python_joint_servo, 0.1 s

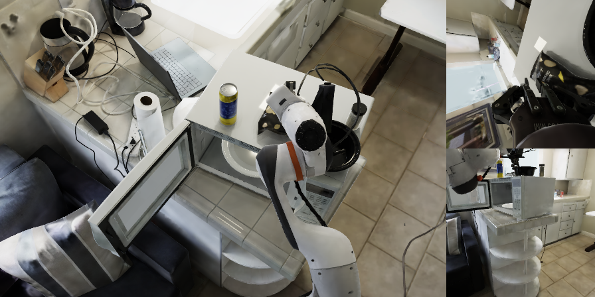R joints 139 -68 -77 -61 -85 123 -79, 876 37 396, 78 22 -58, -56 -14 -81, 26. Camera 79 33 1322, 52 13 -84, 24 -97 0
arm.servo_j([2.425, -1.190, -1.347, -1.071, -1.492, 2.147, -1.378])
arm.gripper.move(0.026)

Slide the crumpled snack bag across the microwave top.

arm.servo_j([2.371, -1.218, -1.365, -1.162, -1.525, 2.195, -1.332])
